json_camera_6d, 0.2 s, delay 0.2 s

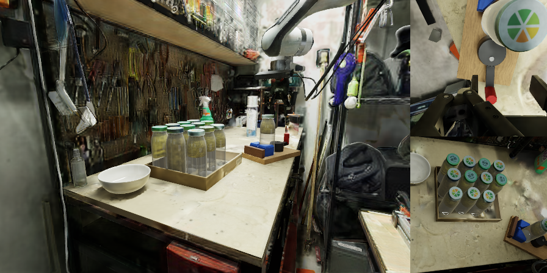R 317 -97 880, 1 98 20, -67 -14 73, 63. Camera 262, -1 -98 -19
{"arm": {"position": [0.317, -0.097, 0.880], "rotation": [-0.743, 0.143, -0.654, -0.669, -0.137, 0.730], "gripper": 0.063}}

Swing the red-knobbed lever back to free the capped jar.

{"arm": {"position": [0.347, -0.068, 0.916], "rotation": [-0.414, 0.178, -0.893, -0.910, -0.067, 0.409], "gripper": 0.064}}
